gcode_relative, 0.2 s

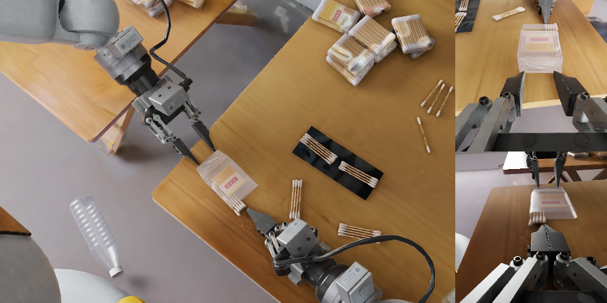R 376 -102 6, 12 95 -29, 99 -12 -1, 1. L 407 27 8, -9 -87 -49, -99 10 0, 37. Camera 126 -257 974, 30 24 -92, 63 -77 0

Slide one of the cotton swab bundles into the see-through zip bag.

T1 G91 G1 X0.9 Y12.5 Z0.8 A-0.1 B-0.1 C-0.4 S1.6
T2 G91 G1 X0.0 Y0.0 Z0.0 A0.0 B0.0 C0.0 S36.2
